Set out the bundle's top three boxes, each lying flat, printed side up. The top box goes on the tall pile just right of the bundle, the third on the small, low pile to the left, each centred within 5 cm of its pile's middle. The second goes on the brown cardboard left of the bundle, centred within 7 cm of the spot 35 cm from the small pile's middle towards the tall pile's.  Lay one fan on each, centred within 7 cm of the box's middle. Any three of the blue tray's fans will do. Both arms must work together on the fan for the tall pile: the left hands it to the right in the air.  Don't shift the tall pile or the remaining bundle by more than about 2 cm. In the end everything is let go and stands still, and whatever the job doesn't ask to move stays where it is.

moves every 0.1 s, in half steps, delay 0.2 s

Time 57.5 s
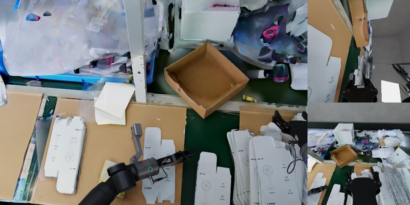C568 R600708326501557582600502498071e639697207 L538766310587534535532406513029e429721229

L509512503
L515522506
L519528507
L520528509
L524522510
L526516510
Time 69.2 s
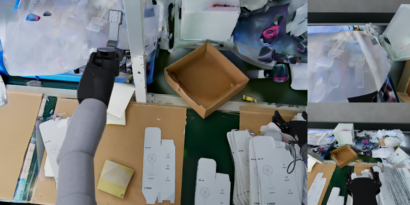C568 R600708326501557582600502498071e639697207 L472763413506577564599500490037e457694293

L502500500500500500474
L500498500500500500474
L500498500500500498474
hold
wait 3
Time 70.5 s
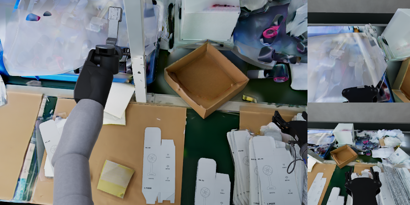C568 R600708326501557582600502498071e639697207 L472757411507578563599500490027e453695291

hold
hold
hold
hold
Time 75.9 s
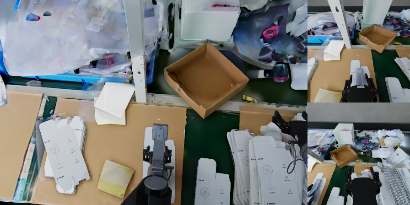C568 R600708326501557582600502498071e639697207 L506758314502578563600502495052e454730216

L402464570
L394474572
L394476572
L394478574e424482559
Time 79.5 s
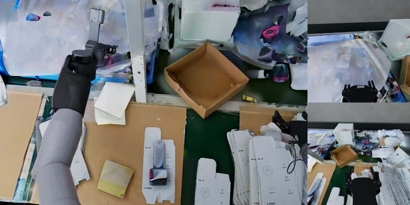C568 R600708326501557582600502498071e639697207 L460754413514569571598500480052e442697286

L502536510
L501532508
L499518506
L498506502
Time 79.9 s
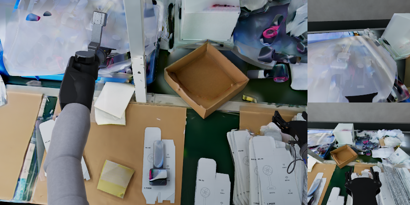C568 R600708326501557582600502498071e639697207 L460761416515569570598500480052e449695290

L498500500500500500460
L500500500500502500460
L500500500500502500461
L498500498500500500468
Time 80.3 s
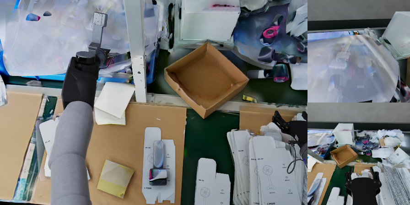C568 R600708326501557582600502498071e639697207 L460763416515570570598500479036e452694291

L500500500500500500468
L498500500500500500468
hold
hold
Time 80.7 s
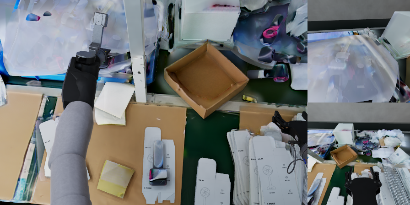C568 R600708326501557582600502498071e639697207 L461763416515570570598500479032e451694291

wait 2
L500488498
L499476496
L497452492
L496434490
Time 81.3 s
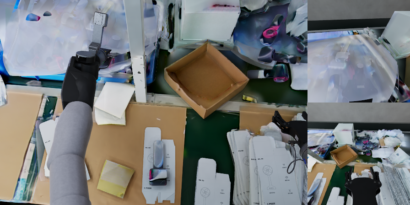C568 R600708326501557582600502498071e639697207 L461762415515570569598500479032e450694291

L497452496
L498480500
hold
hold
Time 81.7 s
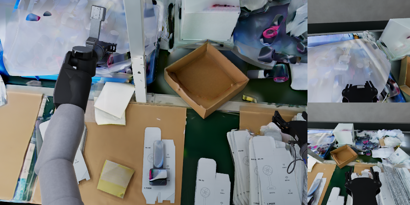C568 R600708326501557582600502498071e639697207 L461753414515570570598500478031e443695288

L496496503
L496496503
L498498502
hold
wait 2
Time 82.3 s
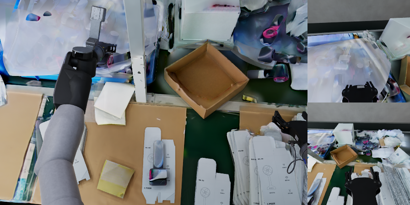C568 R600708326501557582600502498071e639697207 L461753414515570570598500479031e443696287

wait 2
L497478480
L494456460
R488504502500500510500 L493452430498500490490
R478508503499498518500 L497458407497500482490
R467514507498498529500 L495472389496498474490
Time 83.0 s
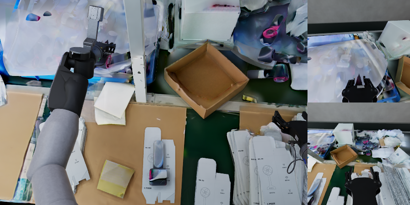C568 R600708326500557582600503498071e639697207 L460747409516570570598498480031e437698282

R461516508497498535500 L497484381497498468490
R457518509498498537500 L497494379495498466490
R457518511498500537500 L497496377493498467490
R455518509498498539500 L499494379495498468490
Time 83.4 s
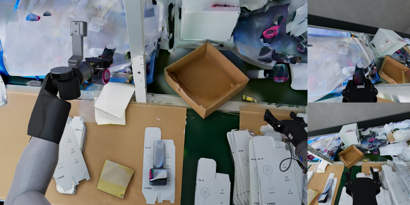C568 R593711328487557581597523499071e636701207 L461740387530566568595476481031e423705263

R455518509498498539500 L499494379495498468490
R457520509498498537500 L510496385493498467490
R455520509498498539500 L519494392492498465490
R455522507496498539495 L542494408494498462490
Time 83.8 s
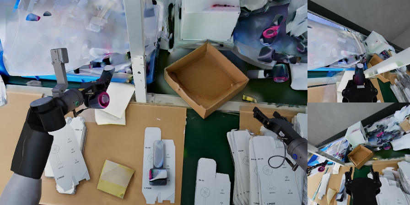C568 R584714330471552580588548500071e631708207 L462737364545559567586452484031e416709241

R455522507496498537495 L556494420494498462490
R455520507498498537500 L575490439494498460490
R453520508498498539500 L586490454494496460490
R453522508496498539500 L604490469494498460490
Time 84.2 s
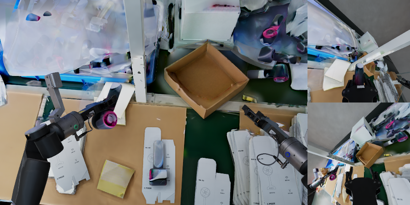C568 R575717332457543579571570501067e625714206 L471734347559548566571430488031e419713225

R455522507496498539500 L618490477494500462490
R455520509498498539500 L623486484496500462490
R455522509498496539500e449534500 L625484486496500460490
R453522508496496539500e448532502 L626484488494500460490
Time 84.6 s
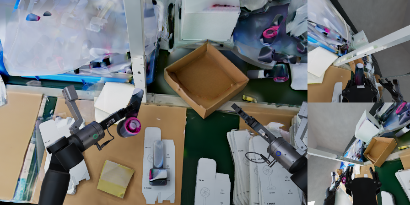C568 R564720334444528578547588502066e617721206 L494732341568531566547412493031e432722220

R455520509496498539500 L626482488496498460490
R455518509498498537495 L620484489496498462490
R457520509497498535495 L617486487494500464490
R462516506496498529500 L600486490495500468490
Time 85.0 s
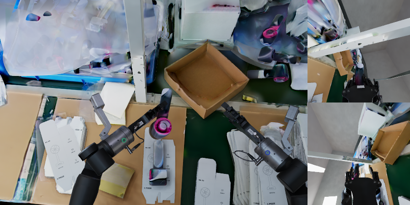C568 R555723336437512576521598502065e608726206 L518729340573514567522403497031e446728219

R468514505496498525500 L588488490498500472490
R478510503499500518500 L564492494499500480490
R482508503498500514500 L552494494498502486490
R490504502499500508500 L526494496499500492490e499500508
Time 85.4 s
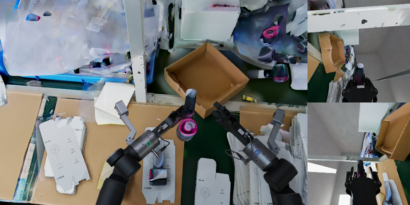C568 R550725337435503576505600501062e602728207 L533727339574503567505400499031e457731218

R496502501 L512494496e489500506
R498502500 L505498495
L506496497
L504496497
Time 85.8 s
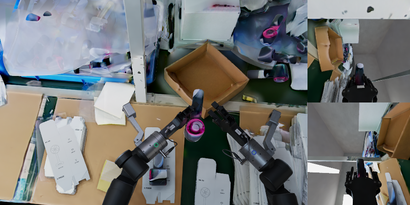C568 R548726338435500576500600500062e600729207 L537727339574501567501400500031e458731219

L504496497
L502498498
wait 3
R484498517
R471498533
R476496526
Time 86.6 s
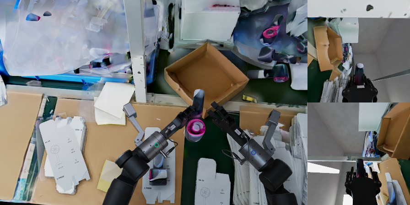C568 R547726338435500576500600500062e600729208 L538726338574500567500400500031e458731219

R481496523
R482498525
R478496526
R483496523
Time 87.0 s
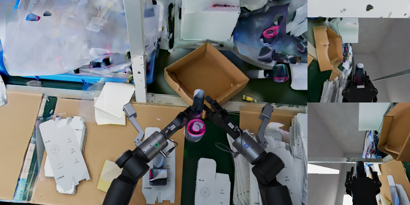C568 R542726344435500576500600500062e597730213 L538726338574500567500400500031e458731219

R490498514
R494500511
R492502511
R490500512
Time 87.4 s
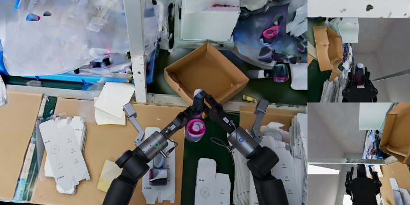C568 R540726347435499576499600500062e595730217 L538726338574500567500400500031e458731219

R490498512
R492498513
R493498509
R497500505
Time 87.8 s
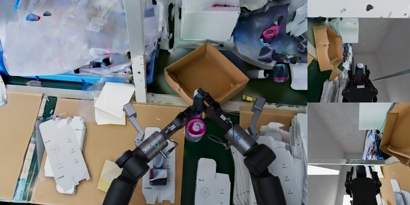C568 R538726349435499576499600500062e594731219 L538726338574500567500400500031e458731219

hold
R502500502500500500460
R500500502500500500460
R500500502500500500460
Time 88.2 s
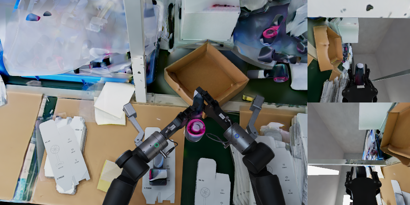C568 R537726350435499576500600500056e593731220 L538726338574500567500400500031e458731219

R500500500500500498469
R500500500500500498470
R500502500500500500470
hold
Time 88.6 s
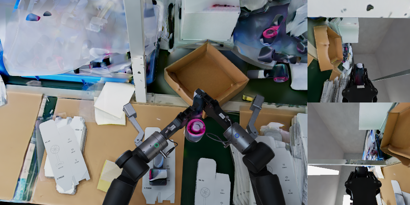C568 R537726350435500576500600500031e593730220 L538726338574500567500400500031e458731219

hold
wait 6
L500500500500500500526
L500500500500500500526
L500500500500500500522
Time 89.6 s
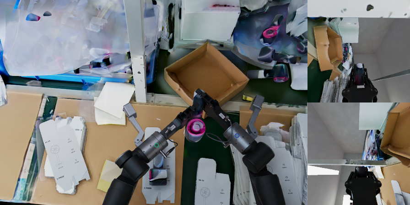C568 R537726350435499576500600500031e593730220 L538726338574500567500400500032e458731219

R500494500 L500502500500500500505
R500496500
R502496500
hold
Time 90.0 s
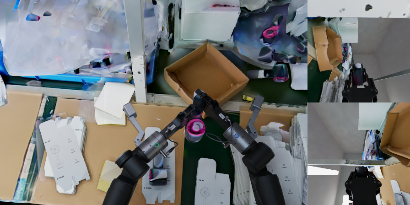C568 R537726350435500576500600500031e593730220 L538726338574499567500400499055e458731218

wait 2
L479502481
L457502460
L427504449499500506500
L410506443500500510500
R513502492498498490490 L398512472500498524500
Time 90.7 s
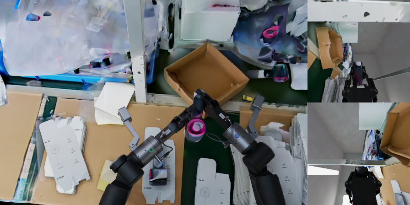C568 R537726350435500576500600500031e594730220 L532726333574500567500400499055e454729214

R526506484497496480490 L398518496499498535500
R543508477498496472490 L401510516502498538500
R550510472497496466490 L406512521502498540500
R556510469496496462490 L409510525502498540500
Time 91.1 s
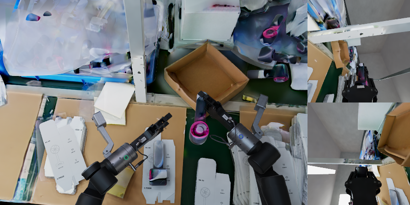C568 R540727347433507574509600499031e598729219 L513728329573513567518402500055e441723207

R556508469496494462490 L409510525502498540500
R556510469496494462490 L409510525504500540500
R556510471498496462490 L409510525502500538500
R556508469498496462490 L407512527502498540500
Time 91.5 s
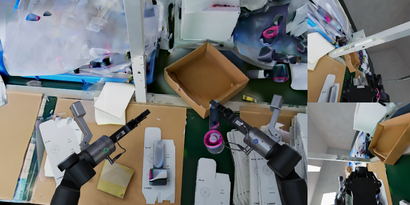C568 R552730340435530570538592496031e610725216 L492732334565534568548412498055e429718211

R558510469496494460490 L409510529502498540500e469480521
R558510469496494460490 L411512536502498538500e471484531
R558508471498496462490e533476489 L412510546502498538500
R556508471498496462490e531476489 L416512560502498540500
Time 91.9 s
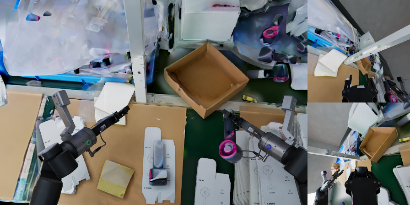C568 R562732334442546567559580496031e618720213 L476735338554549568568427498055e422714216

R558510471496496462490 L423512573502498540500
R560510470496494460490 L433516588502498536500
R558508471498494460490 L438514597502498536500
R558506471498496462490 L448514604501500534500
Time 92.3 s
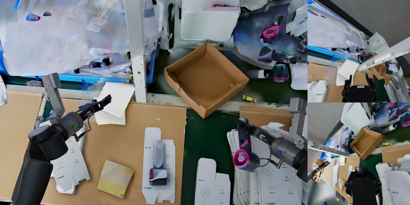C568 R573734327454562563579561497030e625714211 L459738351537561570586449499055e416710228

R558510469496496462490e545448489 L455512610503500530500
R560512468496496460490e547442489 L457510612502498528500e526494601
R560512468496494460490 L459508612502498528500
R558510471496494462490 L469508610502500524500
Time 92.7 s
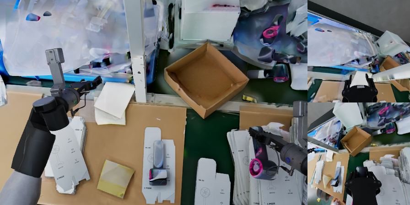C568 R586736320473575560594534499030e634705209 L446743375518568571597475500055e417706250

R556512471496496462490 L468510604500500524500
R550528470497496468490e528448483 L472508590501498522500
R542540473496496474490e525448482 L478506576501498518500
R538554474495498481490 L486506555500500512500
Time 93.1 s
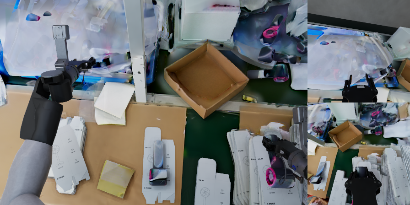C568 R596738315489581558599512502030e639697206 L439746393506570571600491500055e423703266

R527558481498498488490 L490502542501500508500
R520564483 L496500523
R518566483 L503500508
R514554488 L504498501
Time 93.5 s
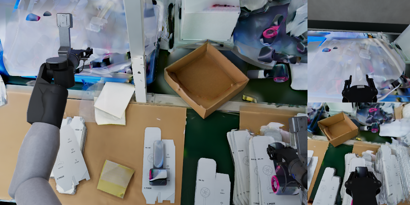C568 R602747312497582557600501504030e642691203 L435747403500570571600500500055e428699275

R513544490 L504500501
R507522495 L504500501
R503510495 L504500501
R502502500500502500526
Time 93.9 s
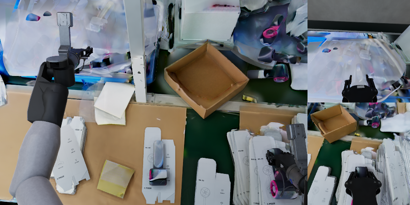C568 R604757309497583556600501504030e641691201 L436747404500570572600500500055e428699276

R502502502500500498527
R502500502500500498522
R504500501500500500506
hold
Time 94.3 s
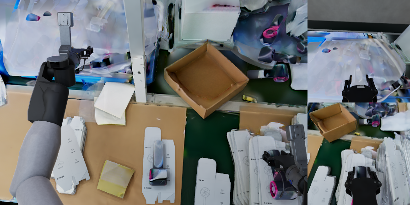C568 R604757309497583556600500504051e641691201 L436747404500570572600500500055e429699276

hold
hold
hold
hold
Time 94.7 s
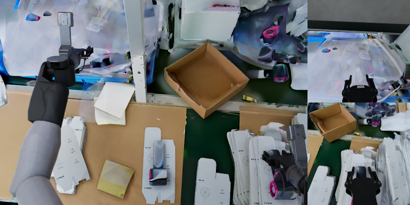C568 R604757309497583556600501504054e642690201 L436747404500570572600500500055e429699276

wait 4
R500470500 L498518512500500500495
R500440500 L498534525500500500495
R504422512508500497500 L500538522
R507422517512500498500 L499532518
R506430515510500498500 L499528516
R510436523516502497500e507478493 L498532514
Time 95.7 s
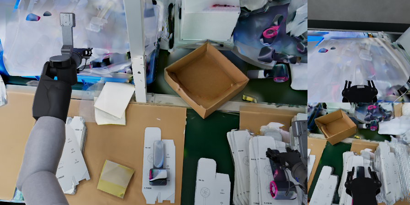C568 R605744311497581558600501504054e643686201 L436753408500570572600500500051e434698280

R511436531522502499500 L500536514
R507464517512500500500 L499524508
R508478511508500499500 L501522506
R506476513510500500500 L499524508
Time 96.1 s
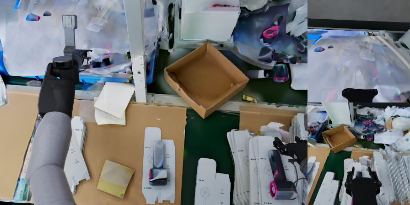C568 R606733315498575566600500503054e645681200 L436759411500570572600500500051e438697284

R506482509508500499500 L500520502
L500506500
L498500500500500500460
L498500500500500500460
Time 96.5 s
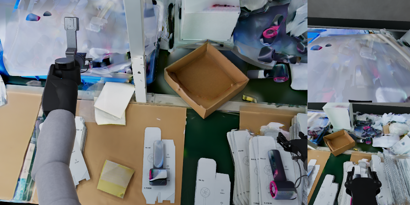C568 R608730317498571570600500503054e645679199 L436763412500570572600500500051e441697286

L500500500500500500462
L500500500500500500473
L500500500500500500473
L500500500500500500473
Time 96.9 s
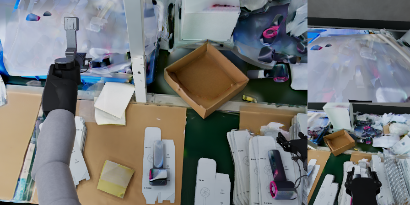C568 R607730317498571570600500503054e645679199 L436763412500570572600500500028e441697286

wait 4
L500488498
L499476496
L495468497
L493470497
L495474497
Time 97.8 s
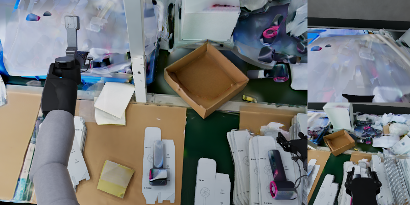C568 R607730317498571570600500503054e645679199 L437760411500570571600500499028e439697285

L493480497
L493482497
L493484497
L496482499
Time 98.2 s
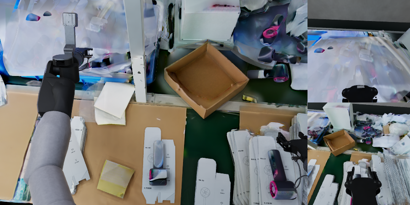C568 R608730317498571570600500503054e645679199 L436756410501570571600500499028e437697283

L496482499
L494486499
L494494499
L494498499
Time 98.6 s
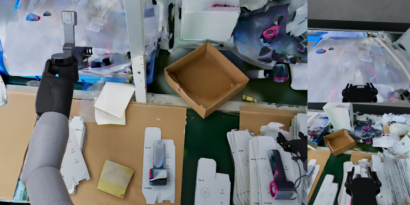C568 R608730317498571570600500503054e645679199 L436753410501570571600500499028e435697282

L496498501
L496496501
L496496501
L496496501
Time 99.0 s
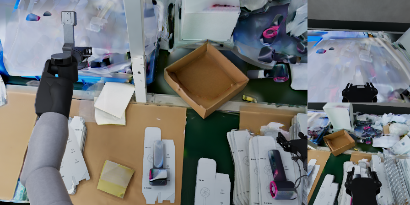C568 R608730317498571570600500503054e645679199 L436753410501570571600500499028e435697282

hold
hold
hold
hold
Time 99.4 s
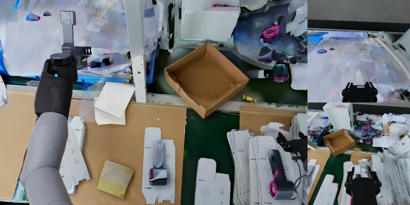C568 R608730317498571570600500503054e645679199 L436753410500570571600500500028e434697281

L497482478
L493462457
L482466428500494502490
L481480404500490502490
L482504389500488500490
L478518384500486500490
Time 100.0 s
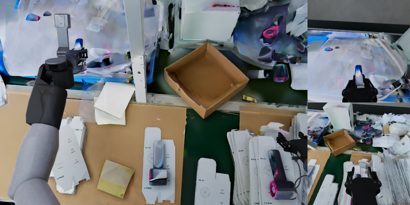C568 R608730317498571570600500503054e645679199 L433746399497570572600500504028e426700272

L479526382498486502490
L479524382498486502490e483536395
L479522382498484500490e493534394
L479524382498482498490
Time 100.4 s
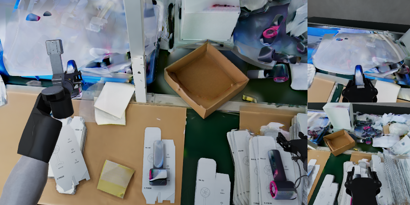C568 R608730317498571570600500503054e645679199 L429748377489569571599500515028e418706252

L481526381498484498490
L481526381500484500490
L481526381498484500490
L481526380498484498490e523506389
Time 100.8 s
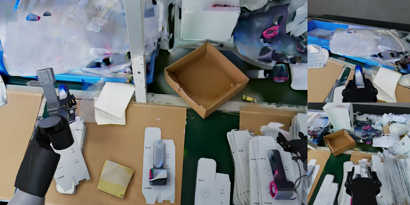C568 R608730317498571570600500503054e645679199 L424751354480569569596500527028e417710231

L481528396498486498490e528502398
L486536409498488498490
L491542433498492500490
L495550446
